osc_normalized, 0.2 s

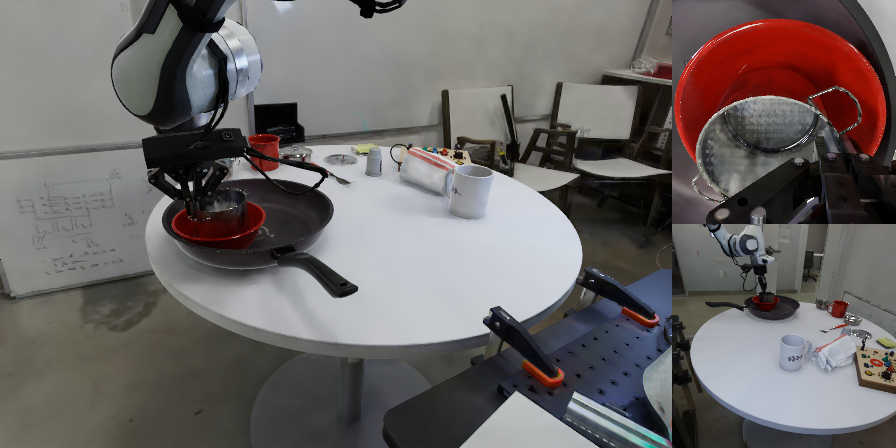R 645 338 82, 17 -4 -99, 13 99 -2, 4. Camera -36 470 399, 76 -46 -46, -51 -86 2

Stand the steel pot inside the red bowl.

[-0.002, -0.001, -0.036, 0.000, 0.000, 0.000, 1.00]
